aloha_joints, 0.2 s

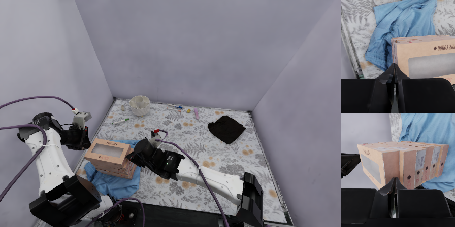R joints 70 117 104 -20 12 83, 203 258 210, 48 69 -54, -7 -59 -81, 0. L joints 47 83 87 -80 31 48, 226 453 221, 53 -19 -83, -13 -98 14, 0. Camera -42 64 805, 66 4 -75, 10 -99 3
[0.812, 1.450, 1.520, -1.389, 0.536, 0.844, 0.00, 1.224, 2.042, 1.807, -0.350, 0.215, 1.443, 0.00]

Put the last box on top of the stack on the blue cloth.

[0.819, 1.465, 1.537, -1.407, 0.518, 0.849, 0.00, 1.216, 2.010, 1.793, -0.416, 0.216, 1.427, 0.00]
